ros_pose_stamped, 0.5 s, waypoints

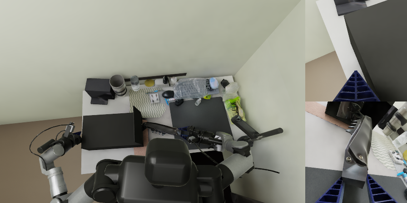R 301 -147 42, 19 92 -34, 85 2 53, 39. L 242 525 129, 62 -15 -77, -23 -97 0, 0. Camera 50 22 1359, 34 2 -94, 6 -100 0
right_pose: {position: {x: 0.3015, y: -0.1475, z: 0.0425}, orientation: {x: -0.453, y: -0.682, z: -0.532, w: 0.216}}
right_gripper: {position: 0.0386}
left_pose: {position: {x: 0.2424, y: 0.5248, z: 0.1289}, orientation: {x: 0.934, y: -0.110, z: 0.337, w: 0.042}}
left_gripper: {position: 0.0000}

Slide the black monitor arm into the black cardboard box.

right_pose: {position: {x: 0.2950, y: -0.0939, z: 0.0616}, orientation: {x: -0.453, y: -0.682, z: -0.532, w: 0.214}}
right_gripper: {position: 0.0000}
left_pose: {position: {x: 0.2425, y: 0.5249, z: 0.1288}, orientation: {x: 0.934, y: -0.110, z: 0.338, w: 0.042}}
